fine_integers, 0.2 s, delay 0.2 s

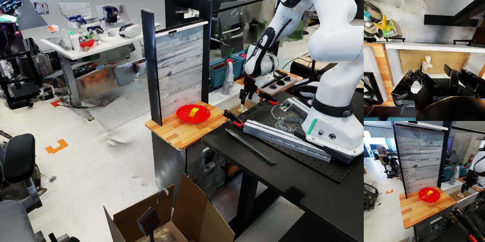R 527 -239 4, 5 1 -100, -10 100 0, 71. Camera -324 948 832, 64 -52 -57, -64 -77 0
52745,-23869,362,-1530,30880,93,7067

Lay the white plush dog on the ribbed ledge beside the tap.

53075,-25030,-2350,-1535,31109,10,7014
